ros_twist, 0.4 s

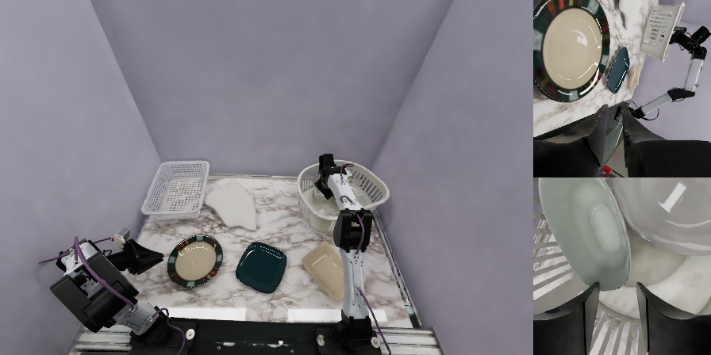R 575 -300 110, 46 -34 -82, -78 -59 -20, 48. L 198 349 167, 63 -62 -46, 33 -32 89, 19. Camera -127 -23 902, 71 1 -71, 3 -100 2

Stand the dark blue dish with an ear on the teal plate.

right_twist: {linear: {x: -0.018, y: -0.005, z: -0.025}, angular: {x: -0.01, y: 0.06, z: 0.01}}
right_gripper: {position: 0.049}
left_twist: {linear: {x: 0.000, y: 0.000, z: 0.000}, angular: {x: 0.00, y: 0.00, z: 0.00}}
left_gripper: {position: 0.018}
